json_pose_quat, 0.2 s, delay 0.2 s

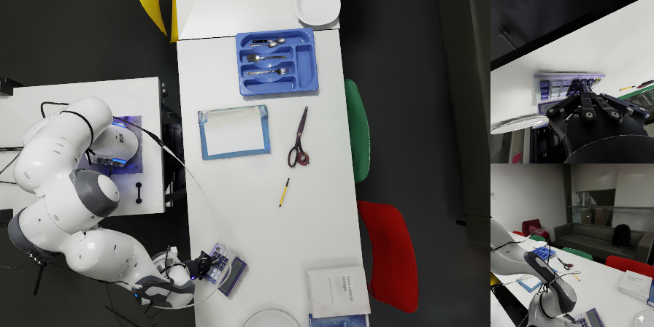R 375 -511 34, 66 5 -75, 23 94 27, 0. Camera 511 -181 1136, 1 6 -100, 100 -5 1
{"arm": {"position": [0.375, -0.511, 0.034], "rotation": [0.344, 0.158, 0.922, 0.086], "gripper": 0.000}}

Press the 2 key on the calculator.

{"arm": {"position": [0.391, -0.507, 0.057], "rotation": [0.342, 0.156, 0.923, 0.085]}}
